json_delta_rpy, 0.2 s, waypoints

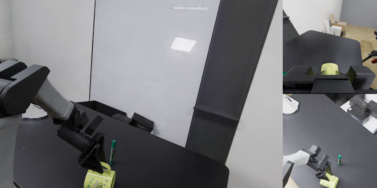R 329 -35 106, 34 -82 -46, -93 -38 0, 39. Camera -99 -365 559, 86 43 -28, 48 -87 14

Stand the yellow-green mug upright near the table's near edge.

{"arm": {"rotation": {"roll": 0.4, "pitch": 0.0, "yaw": 0.0}, "grip": 0.00}}
